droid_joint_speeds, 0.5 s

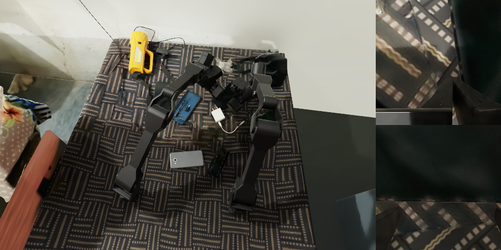R joints -5 121 92 -42 -10 -52, 480 -222 62, 34 15 -93, 72 -67 16, 85. L joints -24 147 130 -40 25 18, 530 -109 65, 27 -58 -77, -79 -59 17, 0. Camera -164 -16 897, 50 3 -87, 10 -99 2

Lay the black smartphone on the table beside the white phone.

[0.02, 0.03, 0.06, -0.02, 0.01, 0.02, 0.01, -0.02, -0.01, -0.02, 0.01, -0.01, -0.02, 1.00]
